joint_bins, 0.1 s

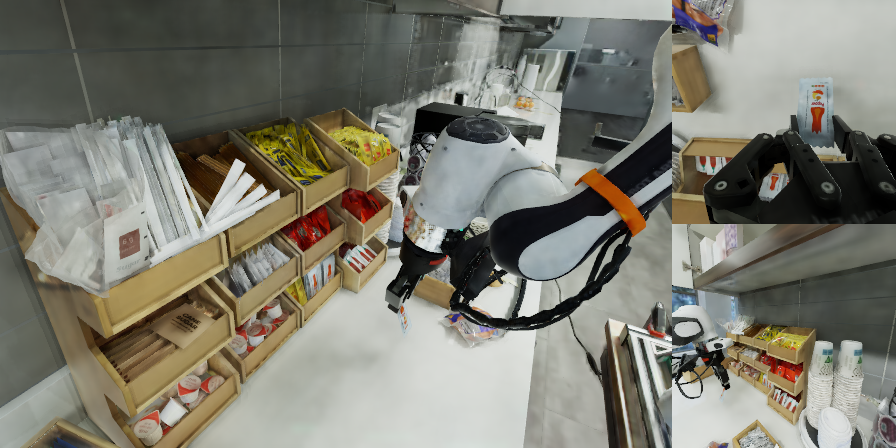R joints 90 13 -72 -140 -3 154 29, 510 125 129, 21 -17 -96, 13 98 -14, 39. Camera 371 656 557, 41 -78 -47, -87 -49 5

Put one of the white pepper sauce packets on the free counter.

124 130 135 130 135 120 124 0
